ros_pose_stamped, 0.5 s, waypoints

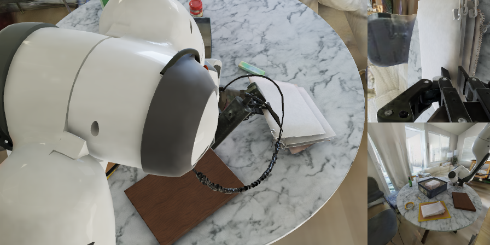R 544 -298 90, 22 -80 -56, -15 54 -83, 18. Camera -10 -192 869, 55 10 -83, 5 -99 -9
pose: {position: {x: 0.5440, y: -0.2977, z: 0.0896}, orientation: {x: -0.120, y: 0.874, z: -0.466, w: 0.064}}
gripper: {position: 0.0178}

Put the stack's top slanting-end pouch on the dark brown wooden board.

pose: {position: {x: 0.5377, y: -0.2953, z: 0.1340}, orientation: {x: -0.115, y: 0.876, z: -0.465, w: 0.060}}
gripper: {position: 0.0000}
